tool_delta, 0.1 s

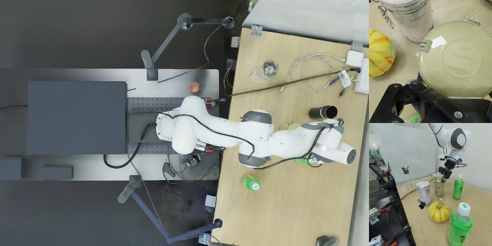R 622 1864 -29, -41 87 28, 61 3 79, 84. Camera 2013, 3 100 1, 100 -3 0

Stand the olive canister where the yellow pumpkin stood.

R493511511495502503460
